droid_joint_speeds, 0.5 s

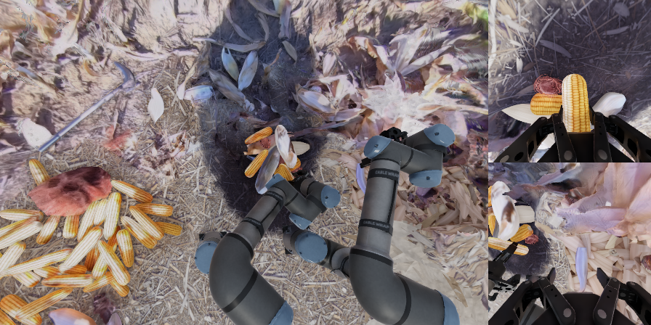R joints -117 -88 -104 -89 93 -28, 317 -504 224, -14 13 -98, 0 -99 -14, 87. L joints -140 -102 -119 -47 116 95, 306 -178 73, 35 26 -90, -58 81 0, 52. Camera 214 93 1144, 17 -6 -98, -8 -100 4

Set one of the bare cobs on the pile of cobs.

[0.00, 0.00, 0.00, 0.00, 0.00, 0.00, 0.00, -0.01, 0.08, 0.06, -0.15, 0.00, -0.01, 0.86]
